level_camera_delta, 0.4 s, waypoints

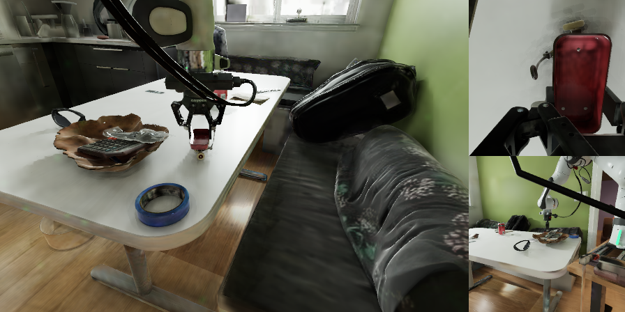R -86 267 575, 1 100 -2, -100 1 -6, 51. Camera 307, 1 50 87, 100 -3 0

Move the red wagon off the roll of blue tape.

R502500502500500500459
